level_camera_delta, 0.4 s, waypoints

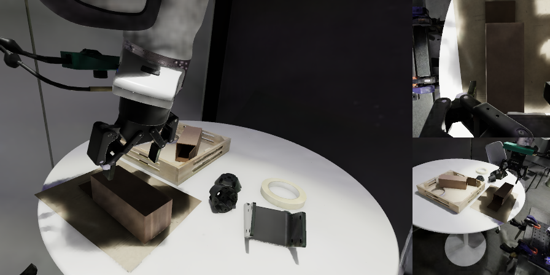R -112 201 330, -23 96 17, 61 0 79, 84. Camera 313, 4 36 93, 99 -12 0

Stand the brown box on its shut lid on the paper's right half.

R501516504507498509501
